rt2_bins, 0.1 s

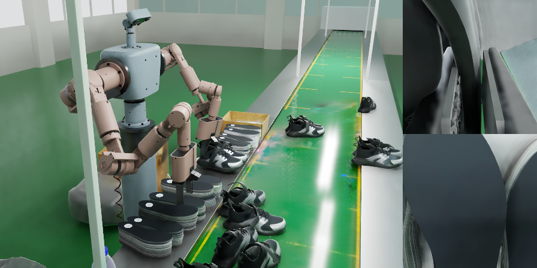R 423 -416 154, 0 0 -100, 1 -100 0, 82. L 293 147 85, -21 -6 -98, -35 -93 13, 9. Camera 948 -1676 890, -32 88 -34, 94 34 0

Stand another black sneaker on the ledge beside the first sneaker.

0 128 128 128 128 128 128 0 128 128 125 129 128 128 255
